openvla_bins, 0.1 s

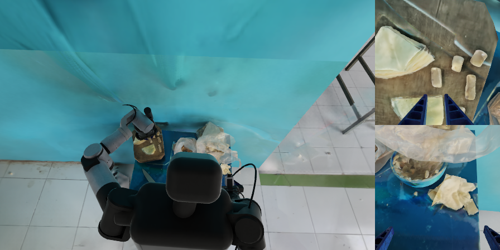R 201 311 1211, -9 -40 91, 100 -6 8, 103. L -232 79 1320, -3 33 95, 92 -37 15, 22. Camera 1277, 3 -53 -85

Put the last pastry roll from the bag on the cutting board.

128 128 128 128 128 128 255 134 128 114 139 128 143 148
